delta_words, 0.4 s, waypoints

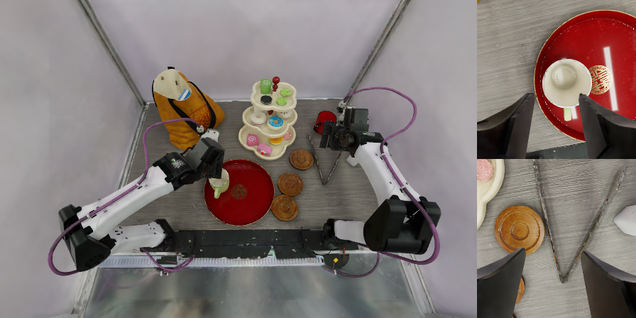R 350 685 456, 9 75 65, 99 0 -14, 62. L -115 664 347, 13 75 65, 98 0 -18, 52. Camera 854, -2 87 50, 100 2 0

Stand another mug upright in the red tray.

R right 36 down 3 away 69 cw 16 tipleft 1 close 9 L left 72 up 8 near 12 tipaway 4 cw 9 open 15
